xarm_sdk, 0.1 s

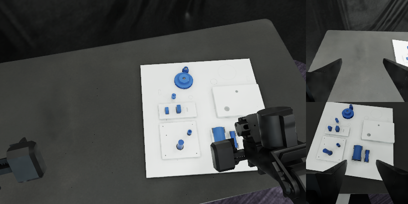R 295 -255 141, 55 -2 -83, -4 -100 0, 59. L 357 241 291, 77 -2 -64, -1 -100 2, 86. Camera 152 -6 749, 44 -10 -89, -25 -97 -1
right.set_servo_cartesian([295.3, -254.6, 141.1, -179.9, -33.7, -2.6])
right.set_gripper_position(583)
left.set_servo_cartesian([356.8, 240.9, 291.1, 178.4, -50.4, 0.5])
left.set_gripper_position(850)

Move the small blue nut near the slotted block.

right.set_servo_cartesian([269.2, -265.7, 139.1, -180.1, -34.9, -3.7])
right.set_gripper_position(599)
left.set_servo_cartesian([356.9, 240.8, 291.2, 178.4, -50.4, 0.5])
